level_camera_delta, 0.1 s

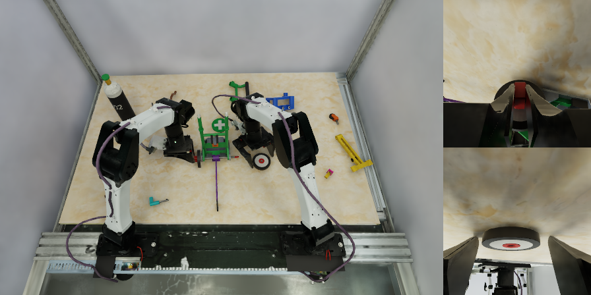R 116 935 476, 13 96 -23, 87 0 50, 87. L -152 907 464, 2 97 -24, -5 24 97, 14. Camera 946, -3 87 49, 100 4 0

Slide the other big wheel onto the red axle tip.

R500499501501501500470 L500500500500500500486
